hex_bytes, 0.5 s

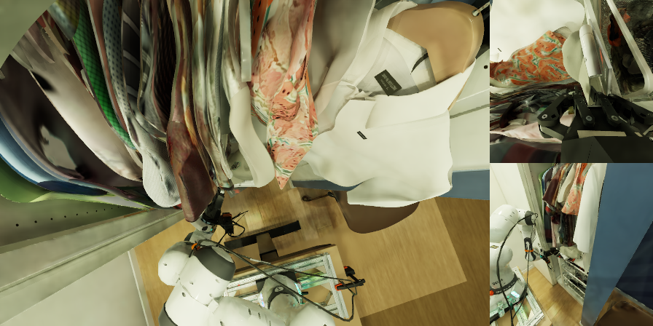R -92 964 -7, 37 -26 89, -18 92 35, 32. Camera 1017, 0 100 9, 100 0 0

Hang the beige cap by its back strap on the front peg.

7F780A7FD7F87F97F3FF5
